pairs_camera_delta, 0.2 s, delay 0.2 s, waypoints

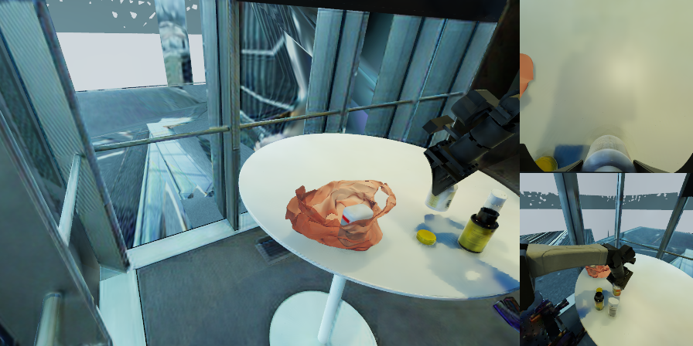R 476 42 653, -29 58 76, 83 -25 50, 52. Camera 440, 2 -87 -49

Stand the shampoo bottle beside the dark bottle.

position x=-40 y=+11 z=-62 rotation rx=+0.5 ry=-0.6 rz=+0.4 grip=-12
